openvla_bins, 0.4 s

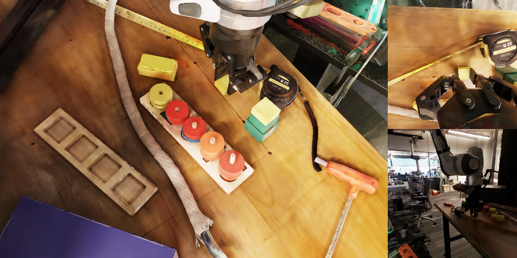R 57 -81 628, 0 45 89, 57 73 -37, 26. Camera 537, 1 -45 -89

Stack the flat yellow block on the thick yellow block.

128 128 128 127 128 128 0
